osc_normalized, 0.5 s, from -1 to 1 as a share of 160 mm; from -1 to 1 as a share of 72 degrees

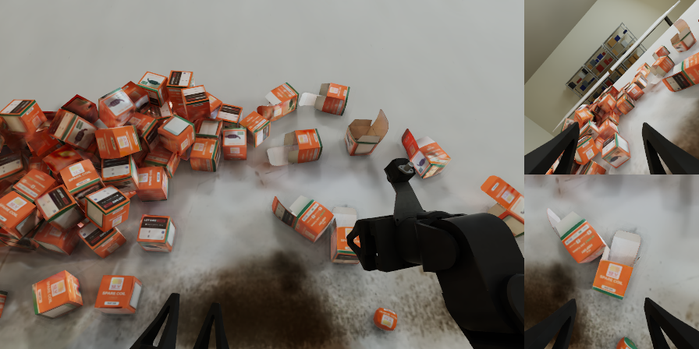R 539 -106 110, 39 22 -89, 19 -97 -16, 66. L 439 153 141, 97 -19 11, -6 -70 -72, 62. Camera 361 88 579, 53 -5 -84, -4 -100 4

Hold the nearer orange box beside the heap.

[-0.035, -0.025, -0.025, -0.129, -0.001, -0.221, -0.35, 0.000, 0.000, 0.000, 0.000, 0.000, 0.000, -0.24]
